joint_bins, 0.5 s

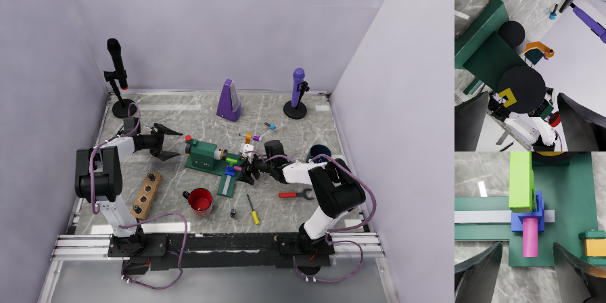R joints 23 96 36 16 -43 -31, 287 -78 47, 22 83 -51, 96 -27 -2, 63. L joints 4 105 58 -13 53 -67, 376 183 115, 36 -78 -51, 65 -18 74, 83. Camera -165 17 978, 51 -4 -86, -2 -100 3

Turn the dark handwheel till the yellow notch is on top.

128 127 128 128 128 128 181 128 127 127 129 128 128 240
